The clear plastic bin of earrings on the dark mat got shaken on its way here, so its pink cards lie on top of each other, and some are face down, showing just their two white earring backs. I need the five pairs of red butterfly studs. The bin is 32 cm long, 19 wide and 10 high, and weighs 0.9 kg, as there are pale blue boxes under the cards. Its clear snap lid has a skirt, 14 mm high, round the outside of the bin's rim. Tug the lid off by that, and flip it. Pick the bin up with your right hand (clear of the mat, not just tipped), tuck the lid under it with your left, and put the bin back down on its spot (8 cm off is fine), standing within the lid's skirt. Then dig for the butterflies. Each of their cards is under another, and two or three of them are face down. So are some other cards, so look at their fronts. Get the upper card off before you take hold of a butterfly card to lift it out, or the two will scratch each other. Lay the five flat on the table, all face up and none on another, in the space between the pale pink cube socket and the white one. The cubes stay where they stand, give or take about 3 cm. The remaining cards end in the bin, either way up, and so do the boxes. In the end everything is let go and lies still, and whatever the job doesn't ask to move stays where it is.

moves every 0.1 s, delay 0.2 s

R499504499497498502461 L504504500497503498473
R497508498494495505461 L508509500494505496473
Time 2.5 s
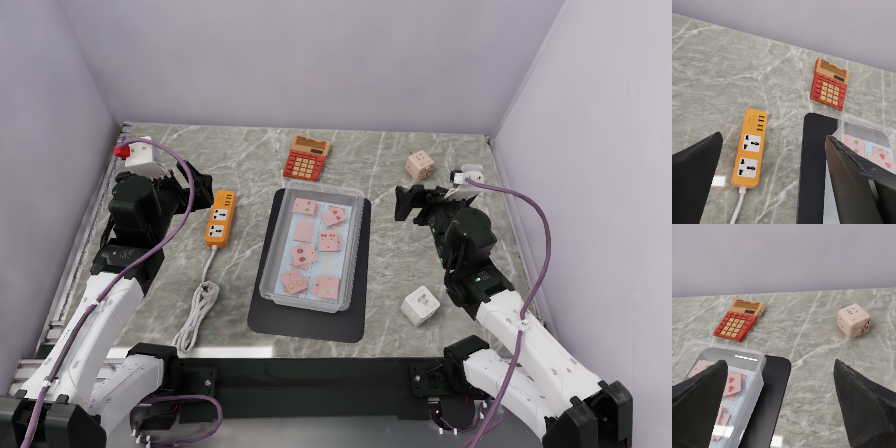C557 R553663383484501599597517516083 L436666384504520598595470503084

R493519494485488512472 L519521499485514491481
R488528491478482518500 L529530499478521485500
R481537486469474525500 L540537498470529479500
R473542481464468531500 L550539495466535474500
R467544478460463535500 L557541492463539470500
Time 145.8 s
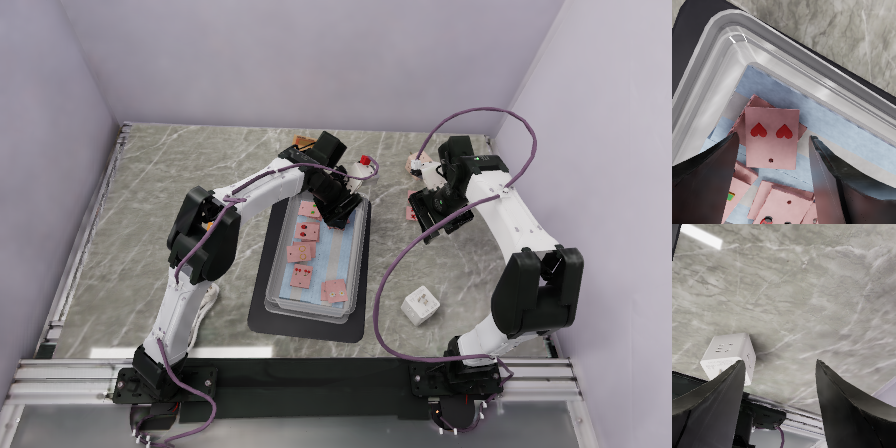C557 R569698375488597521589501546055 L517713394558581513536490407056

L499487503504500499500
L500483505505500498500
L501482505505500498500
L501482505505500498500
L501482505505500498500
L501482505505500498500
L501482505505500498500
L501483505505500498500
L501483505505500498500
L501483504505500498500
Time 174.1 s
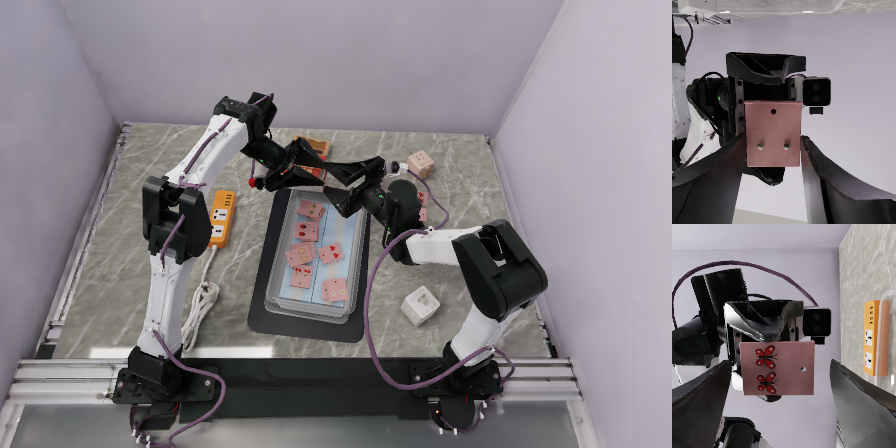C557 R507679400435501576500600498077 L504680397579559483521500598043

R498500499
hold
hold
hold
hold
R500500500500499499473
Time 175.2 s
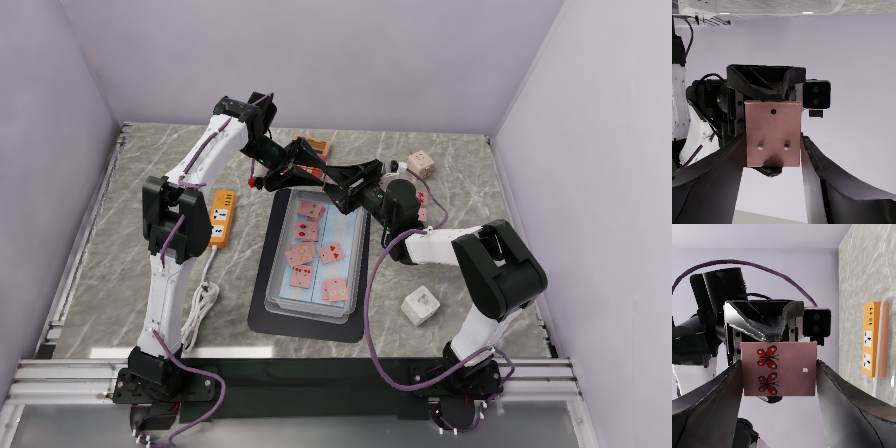C557 R506678400435501576501600499055 L504680397578560483521500598043

R500501500500499500505 L500501500499500499516
L500501500499500499516
R501495499501500501500 L500501500499500499512
R502489498502500501500 L501500499
R510483495504500502500 L495495501501500499500
R517478492505500503500 L490490503503500498500
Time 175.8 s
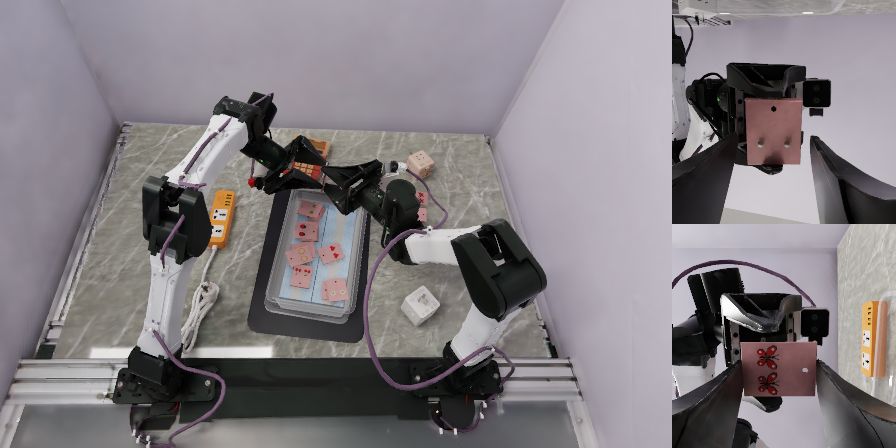C557 R506679400435502576501600499055 L504680397578560483521500598058

R530482490504500497500 L486485501507502497510
R541489488502500491500 L482481500511504496510
R551502491498499475500 L493479485521513497508
R554513494495498461500 L506476470530521499500
R560529494490497448500 L520477455540532502500
R564538493487496439500 L527479445548540505500
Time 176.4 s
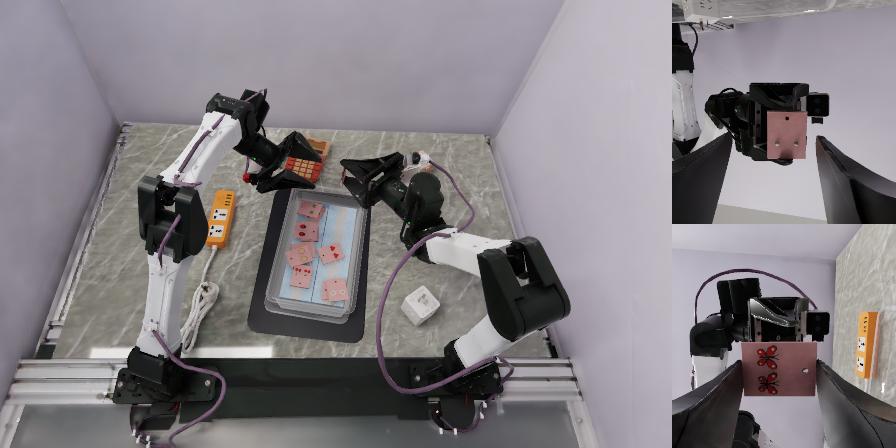C557 R519672400437504578511599504055 L500679397579560484526492596068

R569560490480495434500 L527487442551545507500
R572581485473495430500 L521494446552547508500
R577584482471497429500 L511499452552547508500
R584580481473498429500 L504500456552548508500
R580572476476498437500 L500497459552550507500
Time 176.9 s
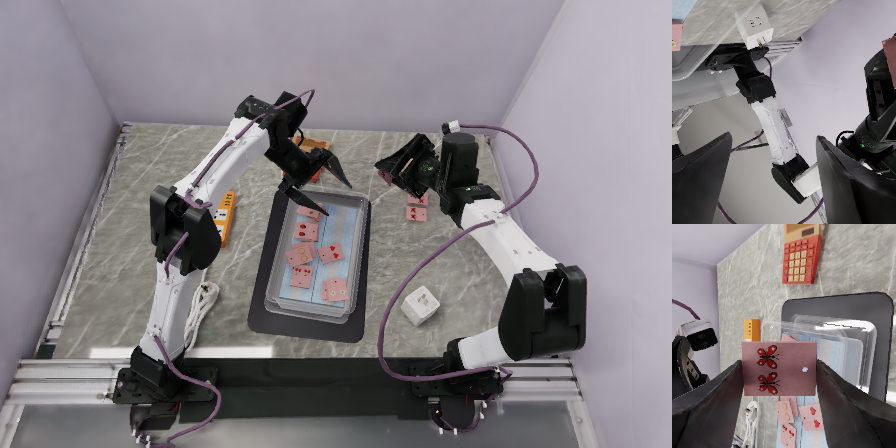C557 R542679404456549575571570495055 L513676378568571479567454558068

R574563476481498444500 L498496462551551507500
R555560480486499460500 L495495467550552507500
R539559485491500473500 L493493472549553507500
R526563486493501484500 L491489477548554507500
R517562492497502491500 L491486481548555506500
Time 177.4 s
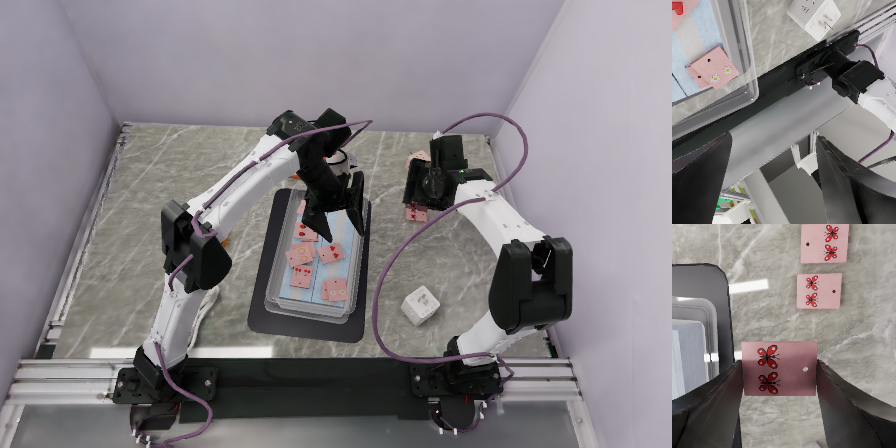C557 R564703400497581559599512490055 L517678359550585482583447481068

R511553499501502495500 L490484485546555507500
R508546503503502496500 L489483488545555507500
R507533504504502497500 L488491494539548508500
R507524504504503498500 L488500499534542508500
R507514502503503498500 L489518506525528506500
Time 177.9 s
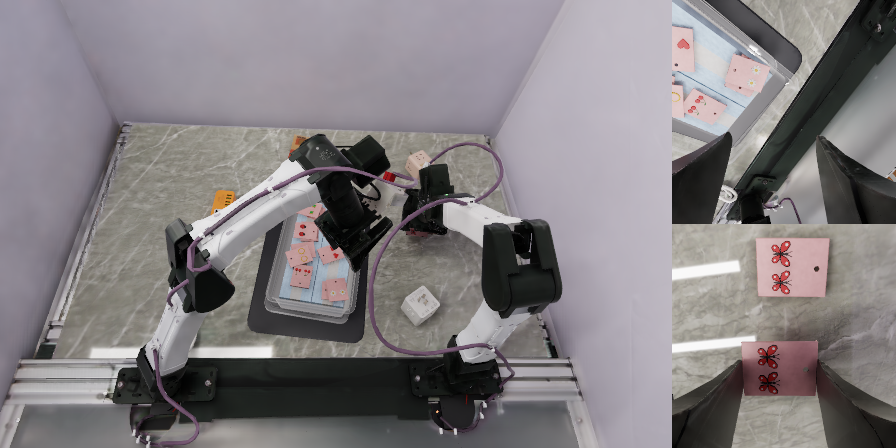C557 R567725396503585552600502491055 L518677347537593495547476415068

R507509500502503498500 L496530512519518502500
R507507497501503498500 L502539517515509498500
R508508495500503498500 L509541519513504495500
R508509493499503497500 L513539519512502493500
R508509492498503497500 L515536519512501491500
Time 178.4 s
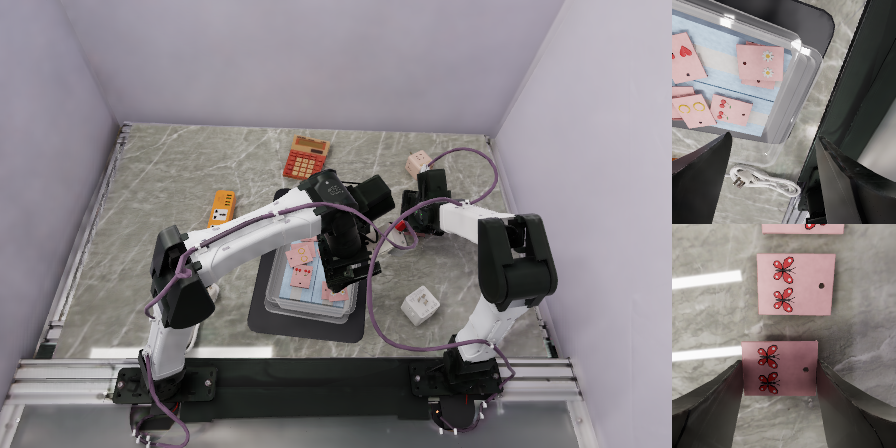C557 R567727399503583556600503491055 L513690343525597499519494402068

R507508492498502498500 L514529518511500492500
R505504496 L513523517510500493500
R503502498 L513514517509500494500
L510514515507500497500
L506510512506500499500
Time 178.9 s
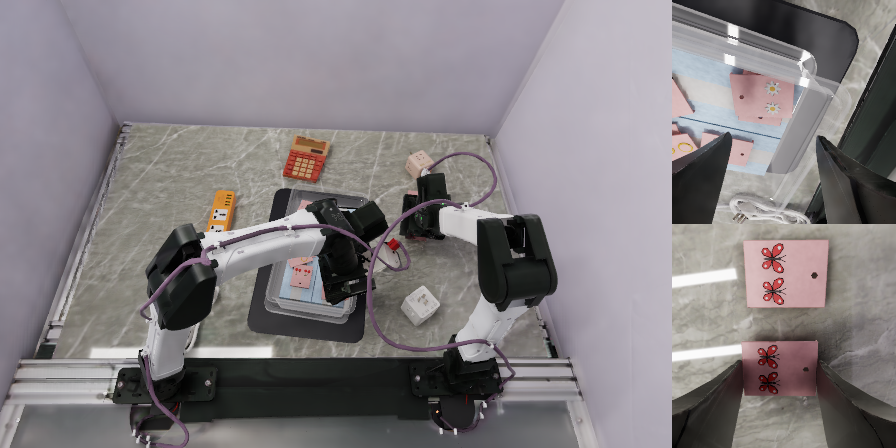C557 R568730397505583555599501490055 L514706344526597501517496402068

L504509510505500500500
L502509509505500501500
L501508509505500501500
L501507509505500500500
L501507509505500500500
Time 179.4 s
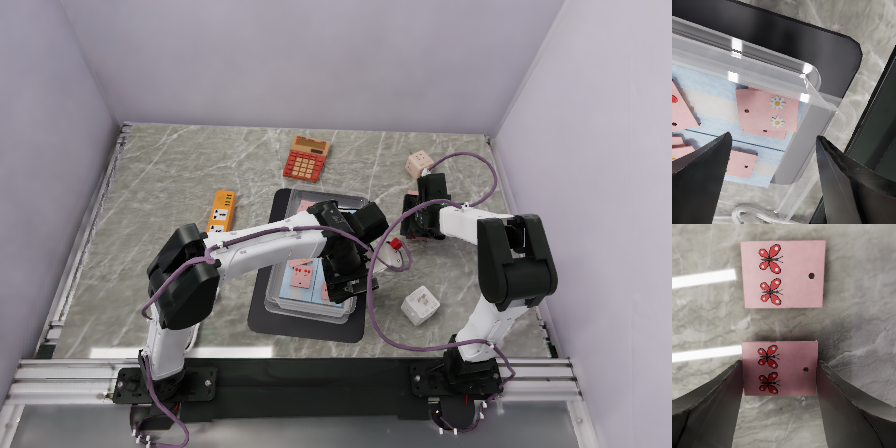C557 R569730397506583555599500489055 L516708345528596502517497402068

L501506507504500501500
L501503505
L501501504
L500500502
hold
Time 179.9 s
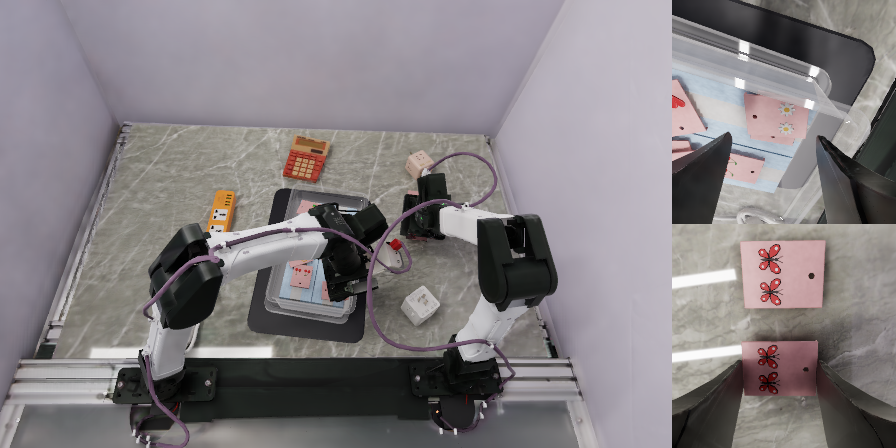C557 R569730397506583555599500489055 L516710347527596506517501401068

hold
hold
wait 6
R499496501501500500514 L499502498497500500500
R499491502503500500512 L498504497495501500500
R499480503506500501510 L498508497495501500500
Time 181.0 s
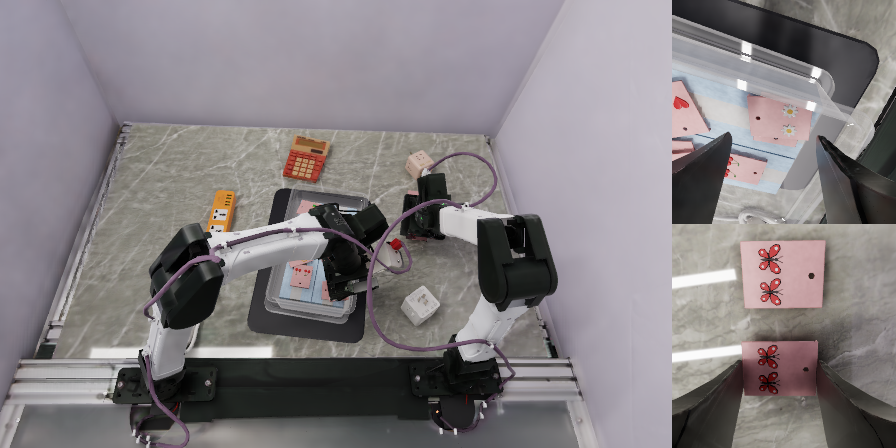C557 R569730397506583555599500489056 L516710348527596507517502401068

R500469504509501501500 L498512497494501500500
R500456503513500502489 L497515498495500500500
R500448501515499502489 L498518498496500500500
R500447493508493500492 L500516499497500500500
R499448487500486498500 L502514500
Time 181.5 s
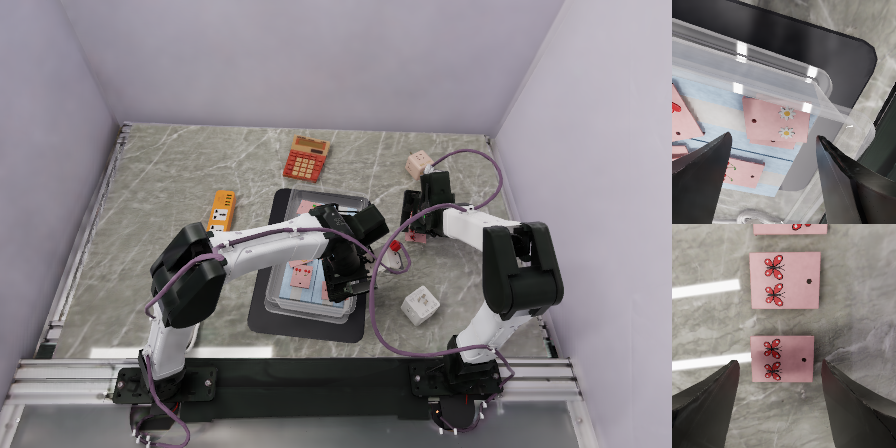C557 R568723397505579561599502490060 L515712347527596504516499401068

R499452470485474494500 L503510501
R499450457476465491500 L502507500
R498458446468460490500 L501505500
R498470436462458490500 L501504500
R498486439465466492500 L500504499
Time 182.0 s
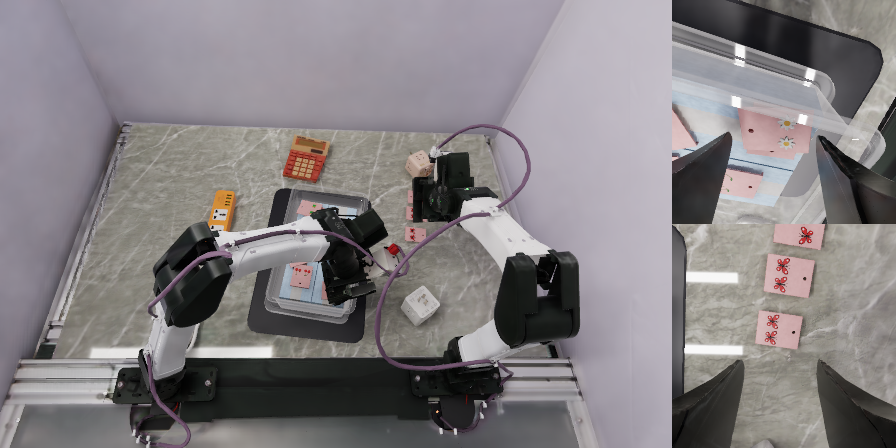C557 R570703393496581558600498509057 L515715347526596503517499401068

R498498446469473495500 L500504500
R499507456476483497500 L500503500
R498506468483489499500
R497501482491493500500
R496498489495495501500
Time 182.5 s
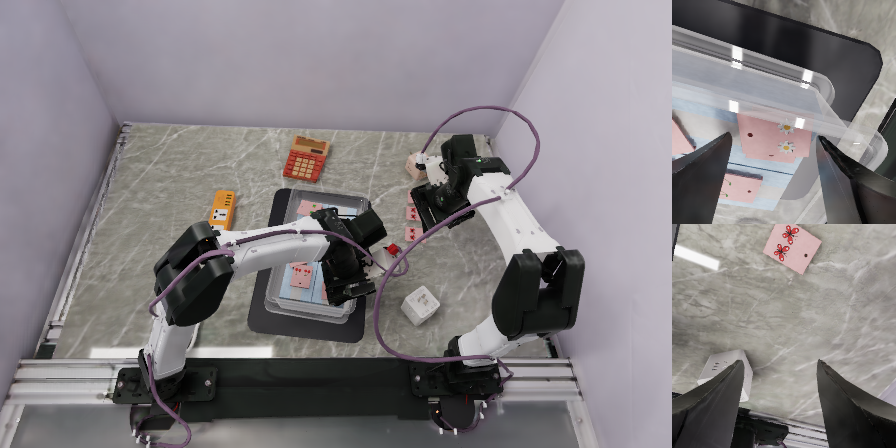C557 R570698378490596528591498541057 L516716347527596502517497401068

R495497493496496502500
R495497493496497502500
R495497494496497502500
R495497494497498502500
R496496496498498502500
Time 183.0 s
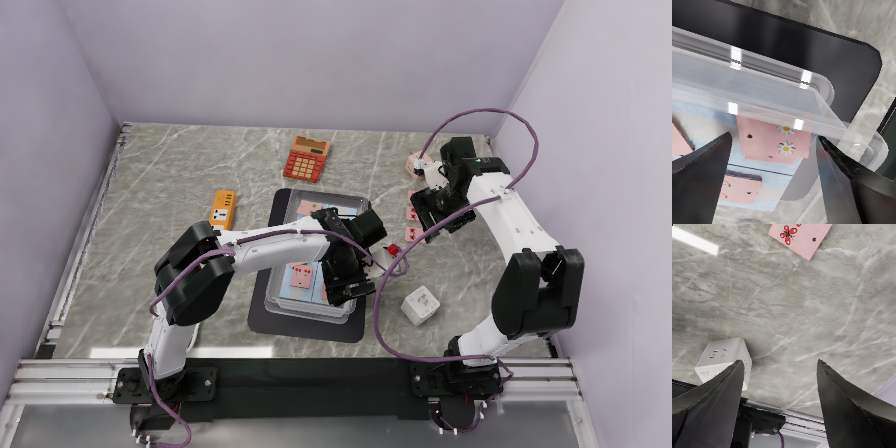C557 R571699376490597523590499544057 L516716347527596501516497401068

R496496499
R497497500
R498498501
hold
hold
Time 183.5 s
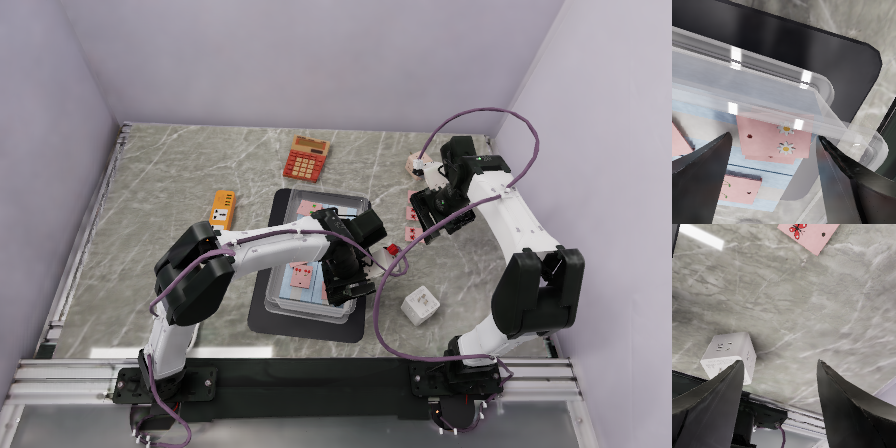C557 R570698375488597521589501545057 L516716347527596501516497401068

hold
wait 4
R507500501 L500499500500500500482
R514500501 L500500500500500500482
R524500502 L500495500501500498487
R533499503 L501491501502500497500
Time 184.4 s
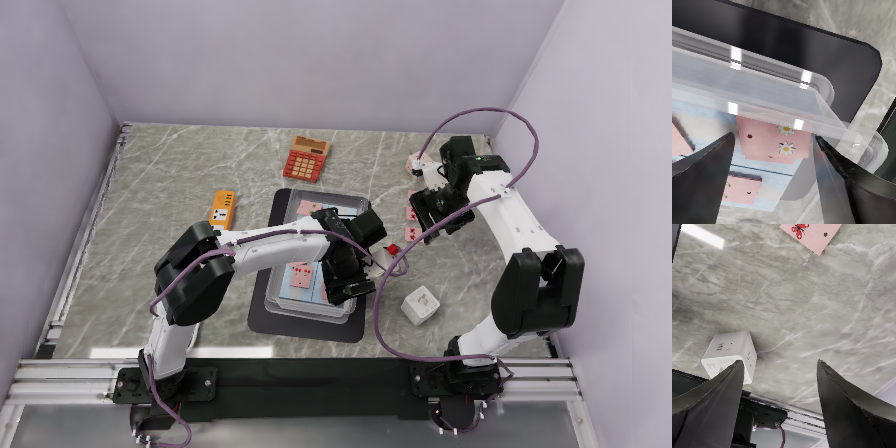C557 R570698374488597521589502546057 L516716347527596501516497401059

R529499502 L500480501503500495500
R519499501 L499470501505500492500
R509500499 L497459501506500490505
R503501498 L495450501507500488500
R503500498 L498443502508500487500
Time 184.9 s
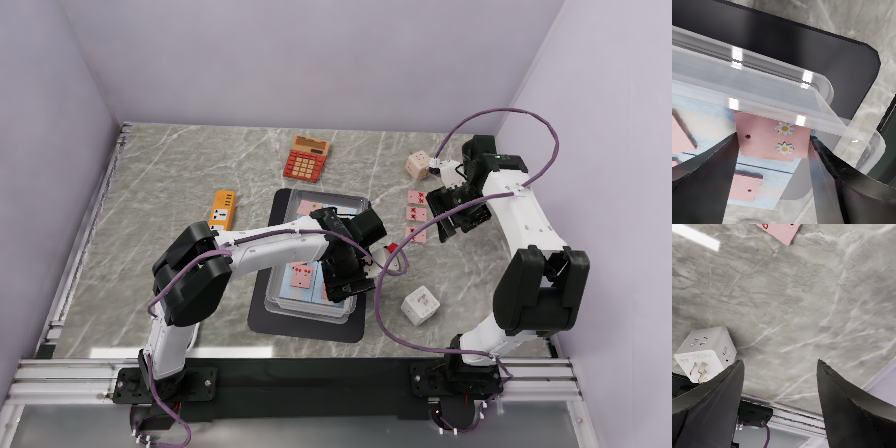C557 R579698376488597522589501545057 L516714347529596502516498401055

R503500498 L498441503507500488500
R503500498 L498452507503500495500
R503500498 L498460512499499502500
R503500498 L495471530497498507500
R502500499 L490488542494497512500
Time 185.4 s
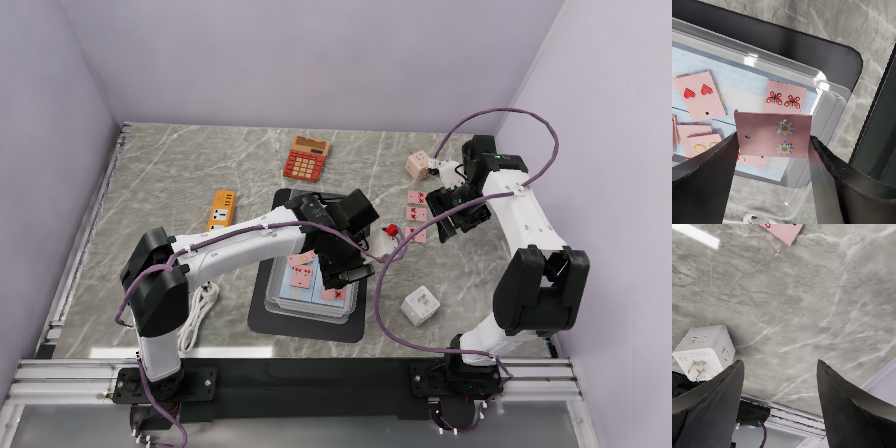C557 R578698376488597521589501546057 L516695349541591510516504401055

L483509546492497516500
L479519543492497516500
L480530523493499514500
L482536507494501511500
L487536496497502507500
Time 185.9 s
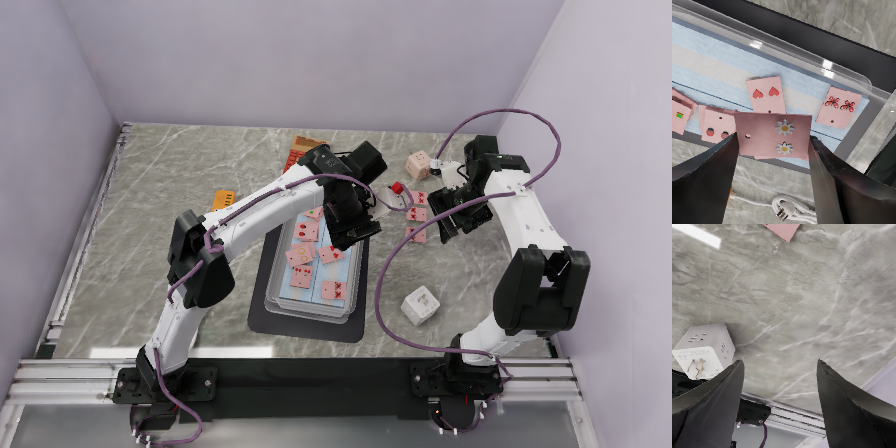C557 R579698375487597521589502545057 L517692369532594510522503402055

L492535496499501503500
L499527501
L504514505505500496500
L506506507506500495500
R500501500 L505506506505500496500
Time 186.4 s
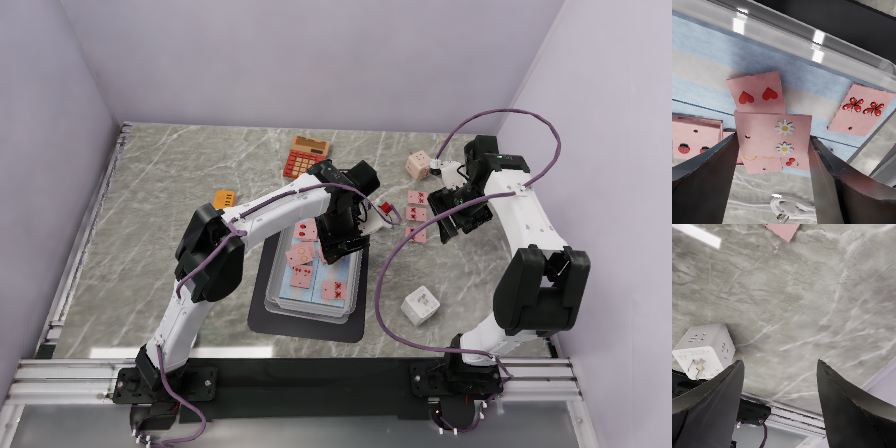C557 R579698375487597521589502545057 L511709367522598501521497402055

L503504505504500497500
R500501499 L502504504503500499500
L501501503
L500499502
hold
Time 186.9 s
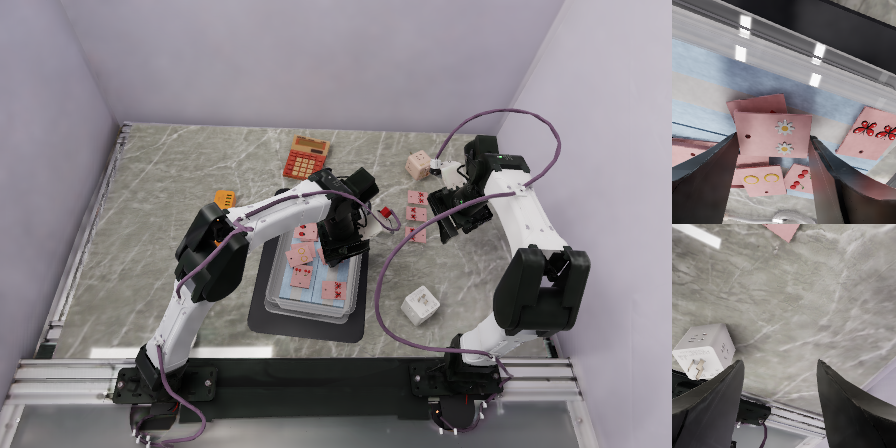C557 R579698375487597521589502545057 L513714368524597503521498402055

hold
hold
hold
hold
hold
hold
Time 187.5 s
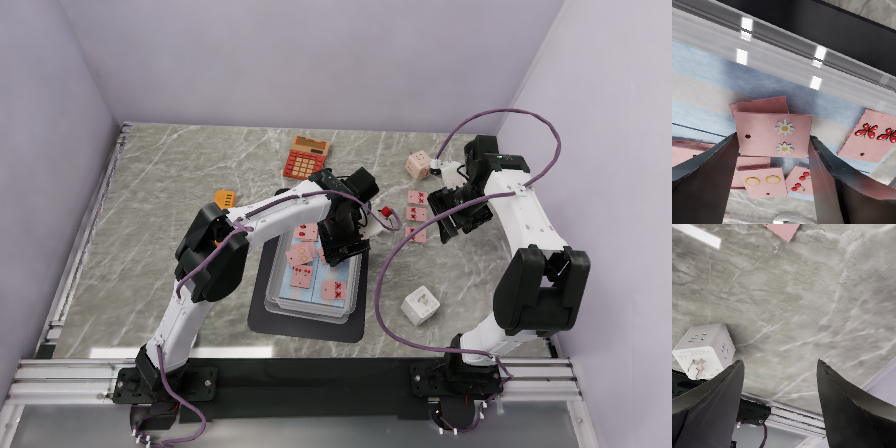C557 R579698375487597521589502545057 L513714369524597504521499402055

L500497500
L500497500
L500497500
L500497500
L501497500
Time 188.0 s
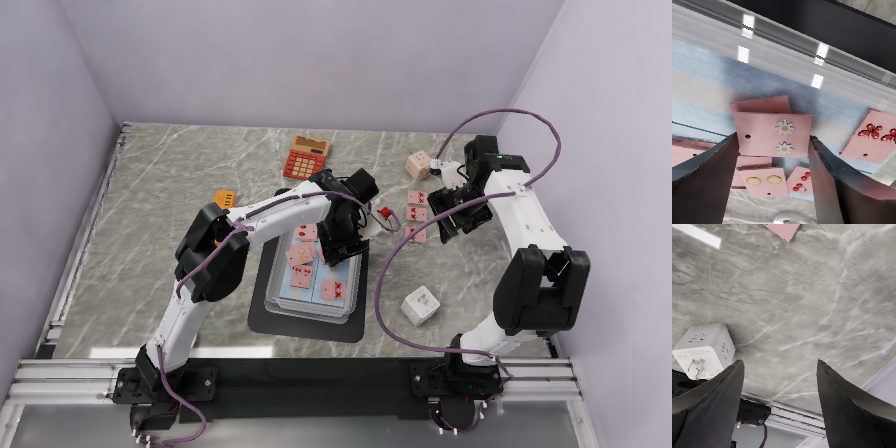C557 R579698375487597521589502545057 L512715369523597505521500402055

L501497500
L501497500
L500497500
L501492501501500498514
L501487501502500497512
L501477501504500495510
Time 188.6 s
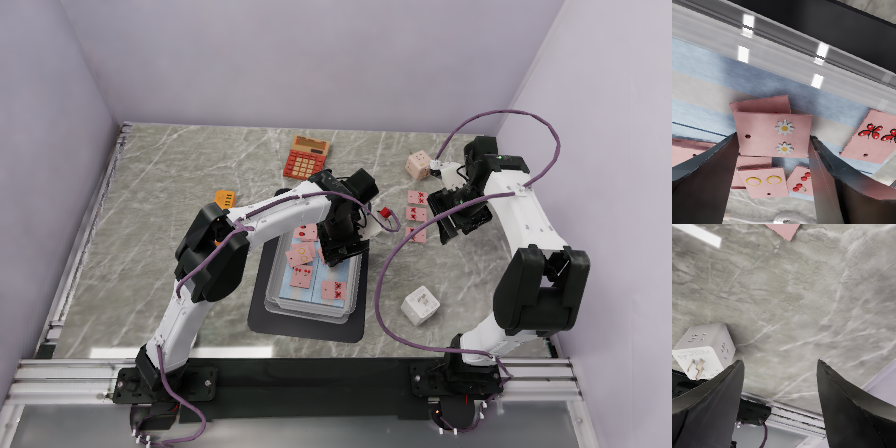C557 R579698375487597521589502545057 L512715369523597505521500402056

L501468500505500493500
L501460500506500492500
R500499500 L501455500507500491500
R498488501503499500500 L501452500506500492489
R496476503505498500500 L500449501504499494489
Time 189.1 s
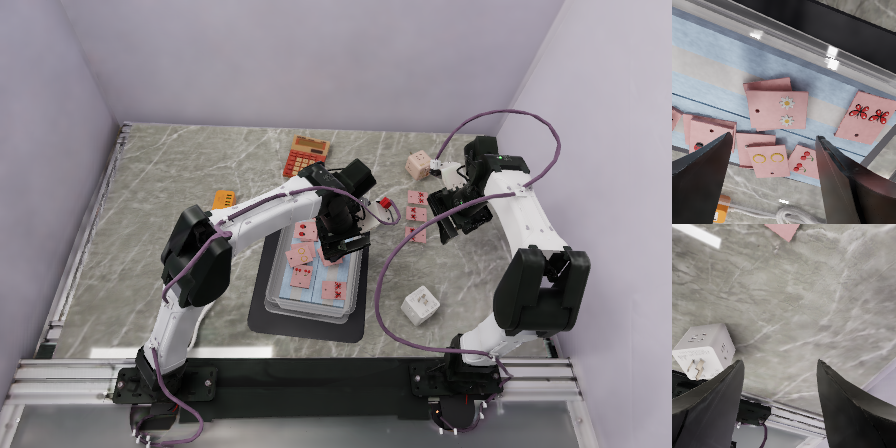C557 R579698375487597521589502545057 L512704369530595511521504402067

R481470496507492500500 L485460499500493498492
R467466489507486500500 L468472496496486501500
R447478476504476500500 L441490494492475504500
R436490467500471500500 L424500497491466504500
R431500464498468500500 L416507498490460504500
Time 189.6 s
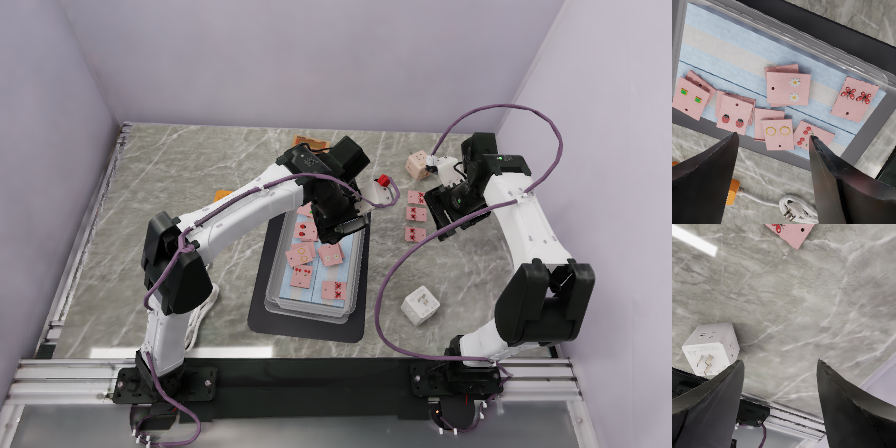C557 R574692374486595527585498552057 L510687370537591518527509404057

R430506461496467499500 L417507500492457503500
R429508465496468499500 L422506501493457502500
R428506469497468499500 L423507501493457501500
R427506471498468498500 L429510502493459501500
R425506474498469498500 L433513501493462501500
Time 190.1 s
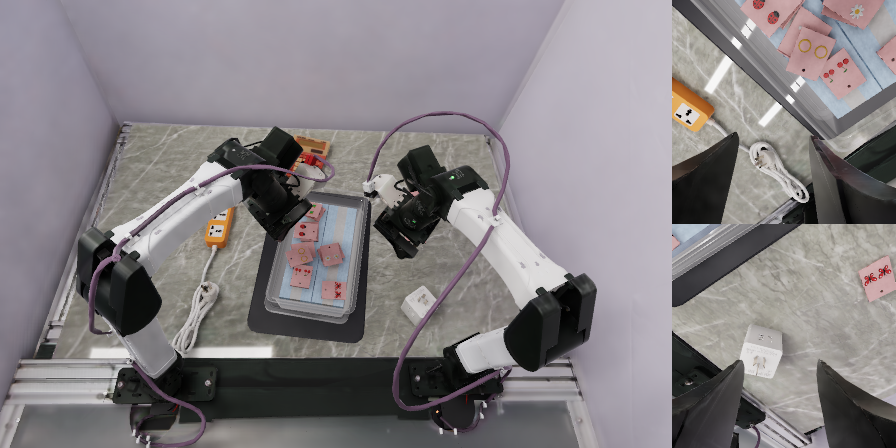C557 R546690361475595520555497584057 L477687369524594526567503426057

R425504478500470500500 L452518500494471502500
R428501480502471501500 L468523499494479501500
R445514483502477501500 L485521500496488501500
R460526486501482500500 L495518503498493500500
R477538493500489499500 L499511506500496500500
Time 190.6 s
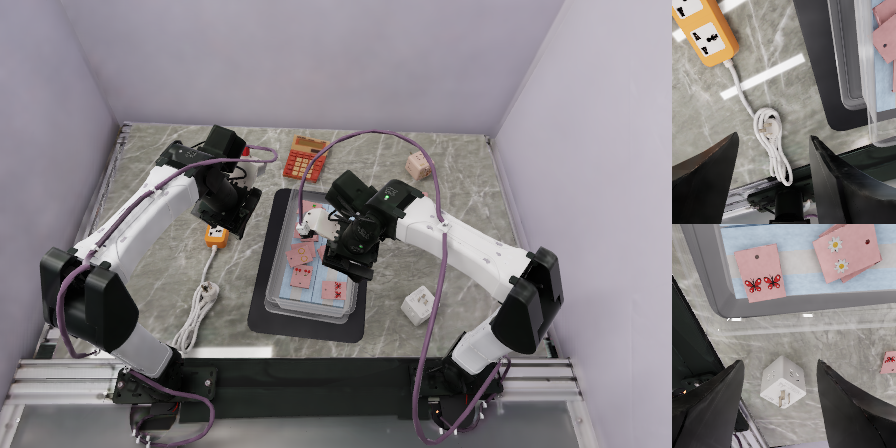C557 R519693349472596506517499599057 L455691369512595528590501457057

R488547498500494499500 L499506506500496500500
R491543501500497499500 L499506506499497500500
R490535502 L499508505498497500500
R488520503501498502500 L499513505496497501500
R490512502 L499518505494497502500
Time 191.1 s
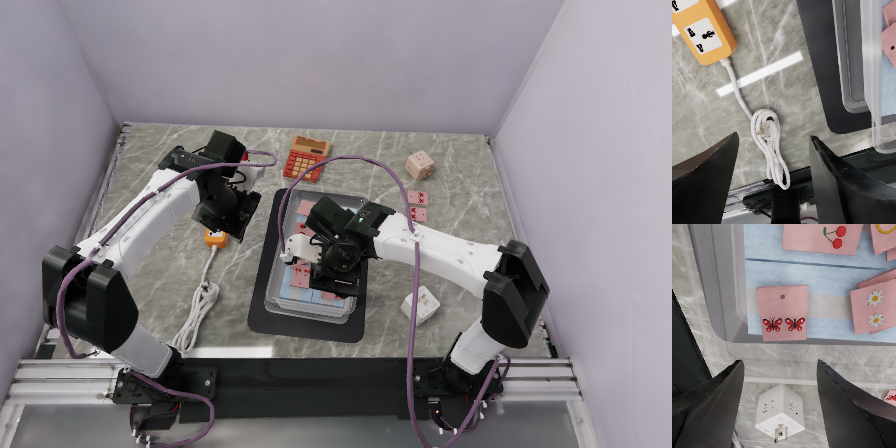C557 R514706346473596502506499600057 L455693369512595527591500459057

R492508501 L499518505494497502500
R494507499 L499517504494497502500
R496508498 L499514504496497502500
R496508498499498498500 L499512504496497501500
R497507497499498498500 L499512504497497501500
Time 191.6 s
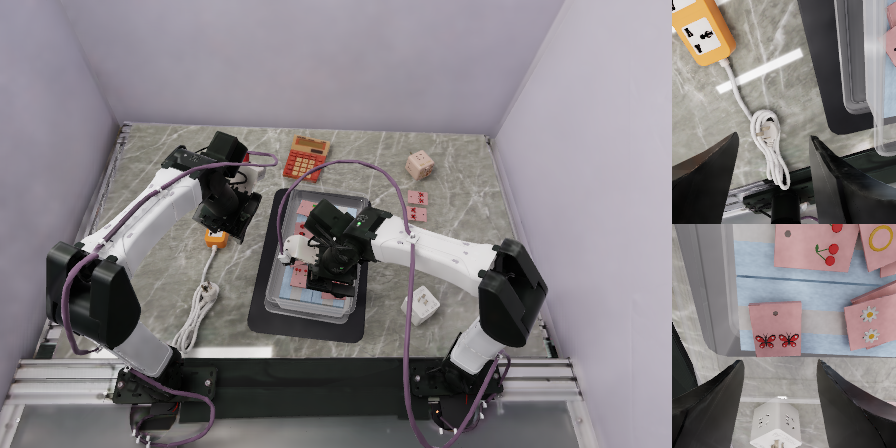C557 R512708347470595504506497600057 L455695369511596526591500459057

R498505497 L499512504496497501500
R499501499 L499511503497497501500
L499508502497498501500
L499503501
hold
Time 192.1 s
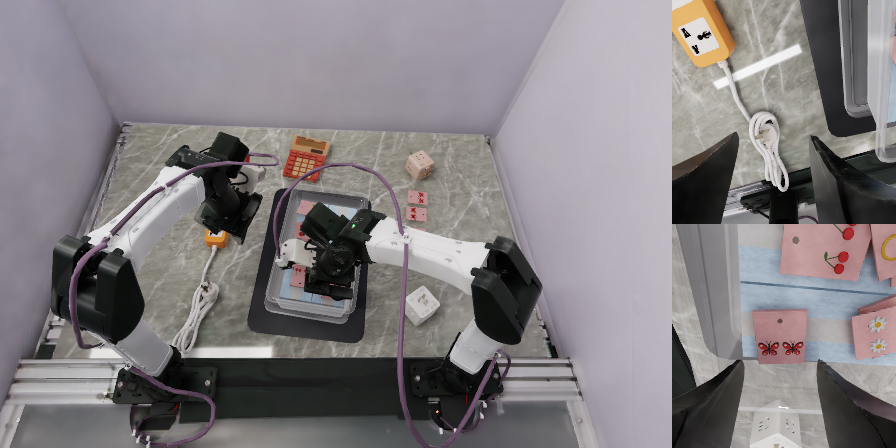C557 R512710346472596503504498600057 L455697370510597523592500461057

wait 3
R499503501499500499500
R499506501
R498511502499500498500
R498513502499500498500
R498514502
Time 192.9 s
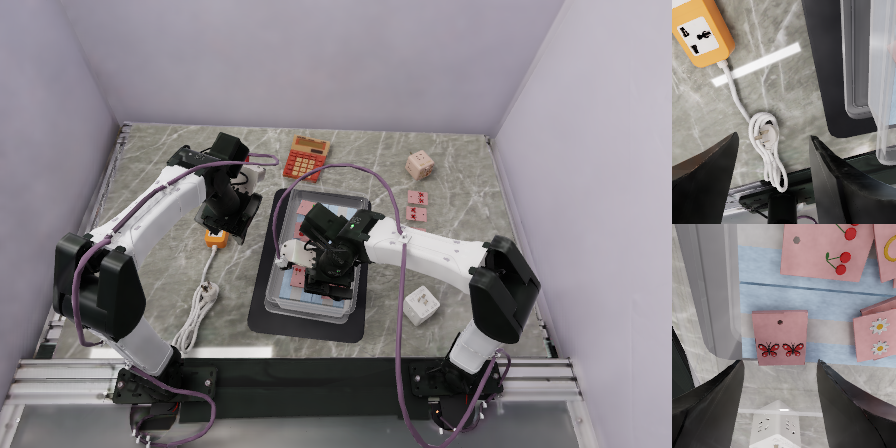C557 R512711346472596502504499600057 L455698370510597522592499461057

R499514501
R500512500
R501510500
R500507500
R500505500
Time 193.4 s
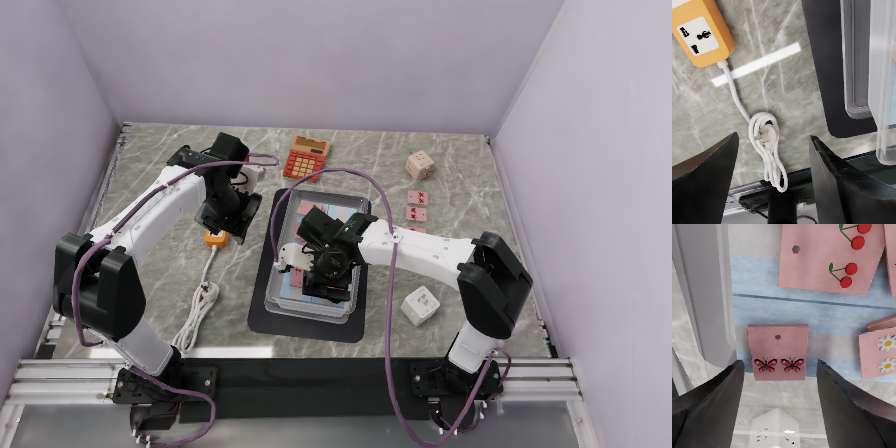C557 R511715347474596501504500600057 L455698370510597522592499461057

R501504500
R501503500
R502503499
R502503499
R501502499
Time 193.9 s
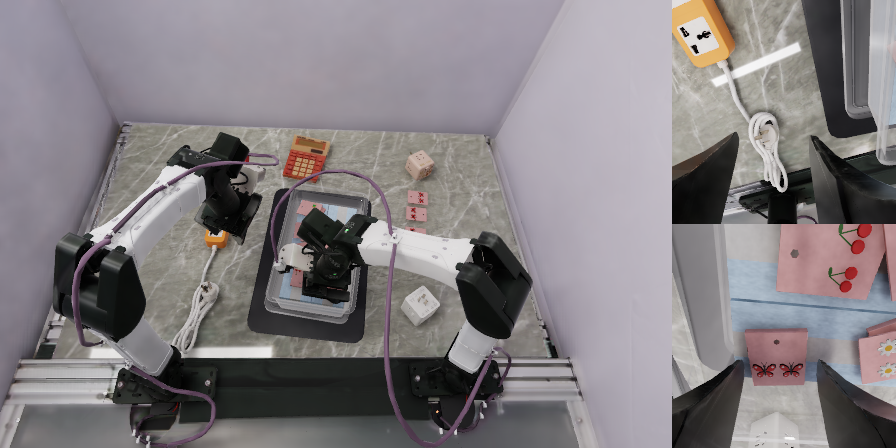C557 R511716347473596502504499600057 L455698370510597522592499461057

hold
hold
hold
hold
R500499501500500500481
R500500501500500500481
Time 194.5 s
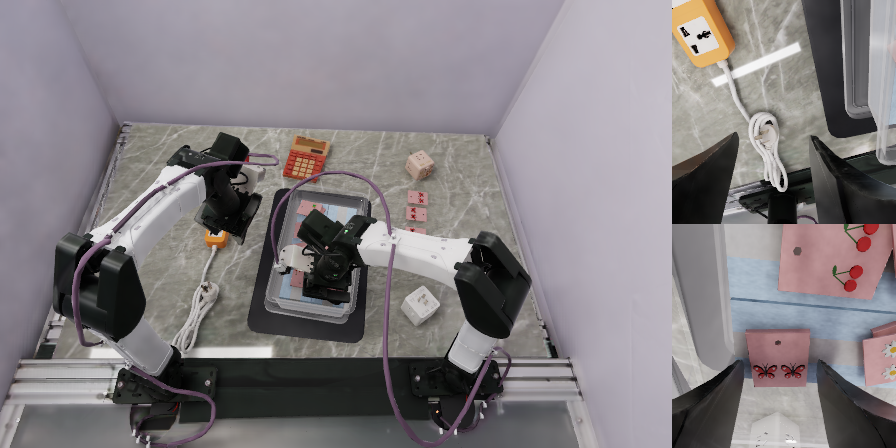C557 R511717346474597501504500600057 L455698370510597522592499461057

R499496501501500501487
R499492501501500502495
R498483501503500505495
R498473502505500508495
R499461501508500512505
R500453501509500514500
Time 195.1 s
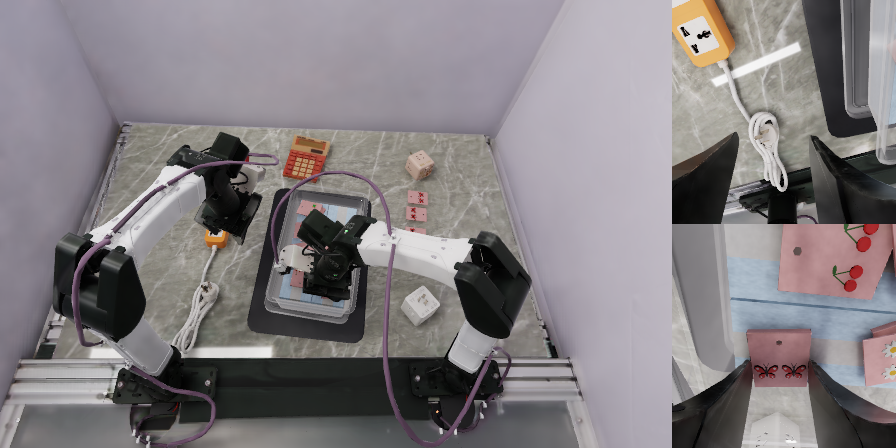C557 R511716346473596501504500600043 L455698370510597522592499461057

R499444501509500514500
R497440502507500512500
R504440503504504507500
R509436505501508505500
R532453507497523502500
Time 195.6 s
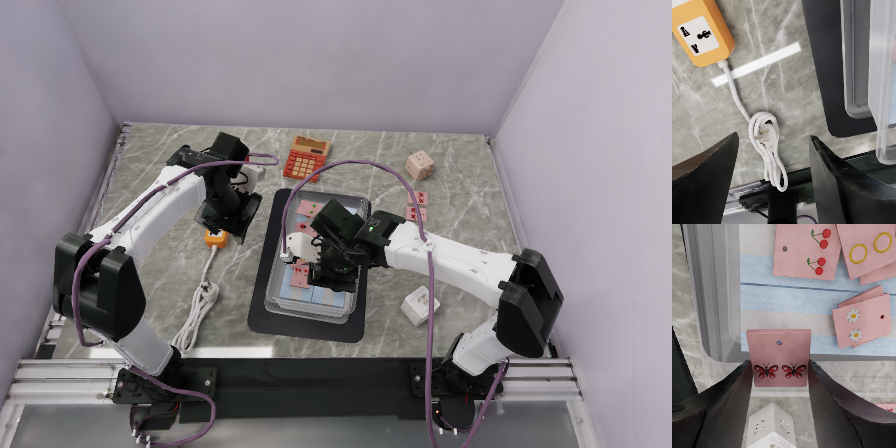C557 R510701347460591510505491599043 L455698370510597522592499461057

R553473509493537499500
R571489514491552498500
R577496517490560498500
R579500518489565498500
R578499519490567499500
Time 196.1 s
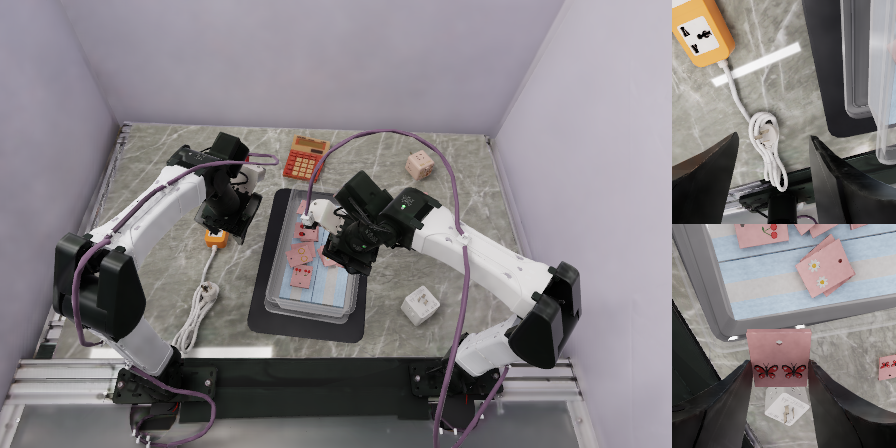C557 R521688352462590520536495593043 L455698370510597522592499461057

R576498521491568499500
R575498521491568499500
R569505519491563498500
R564511517490559497500
R546523511491544497500
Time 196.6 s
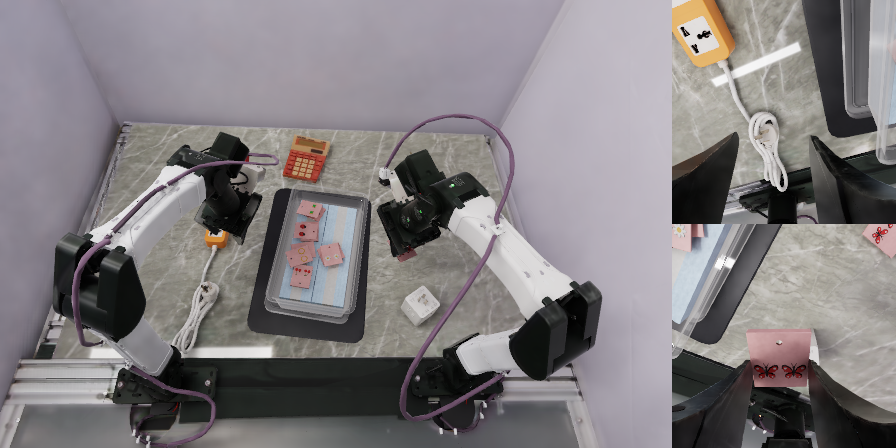C557 R550689362485594530592503538043 L455698370510597522592499461057

R532533505493532497500
R518542499497519497500
R511548500500511498500
R507550506503508498500
R505550511505506499500
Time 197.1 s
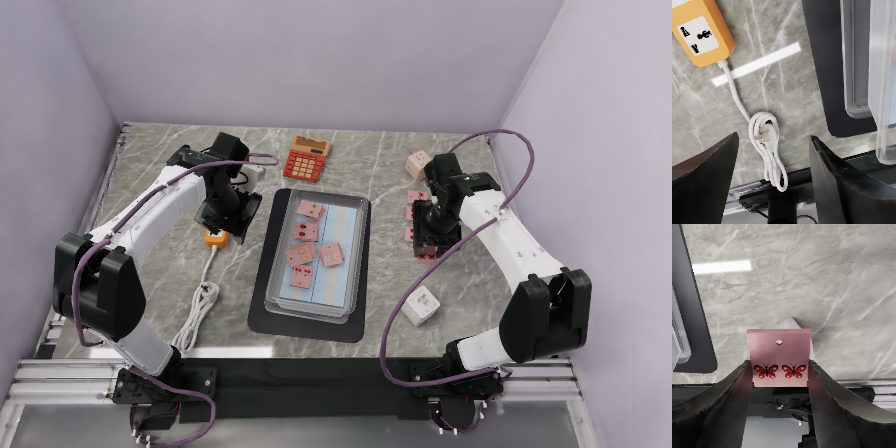C557 R564701363500598521600501495043 L455698370510597522592499461057

R504548514506505499500
R504547515506505499500
R504539515507505499500
R504532515507505499500
R505520515507504499500
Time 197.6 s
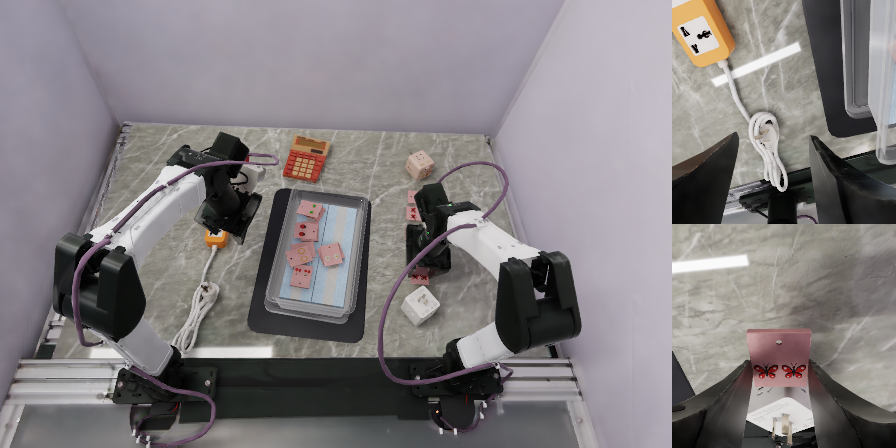C557 R564722361501598518600500493043 L455698370510597522592499461057

R505511514506504499500
R505504512505504499500
R506501508504504498500
R507501504503504498500
R507501502502504498500
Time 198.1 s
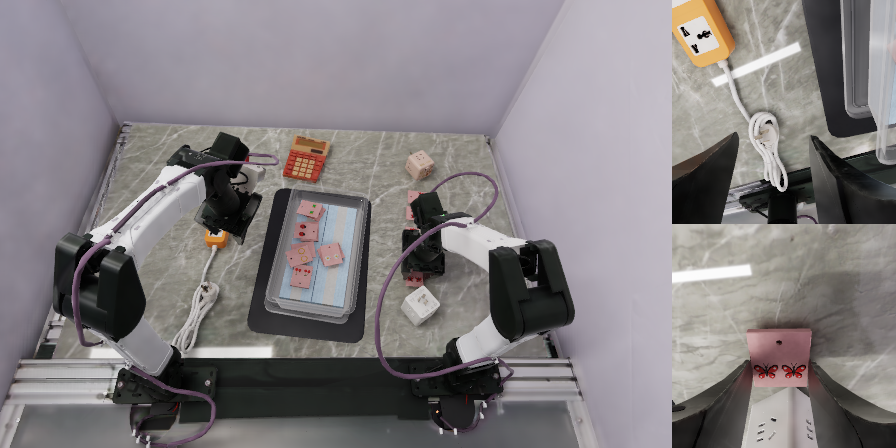C557 R564730364500598522600502492043 L455698370510597522592499461057

R508500502501504498500
R507499502501504498500
R506499502501504498500
R504499502501503498500
R503499501
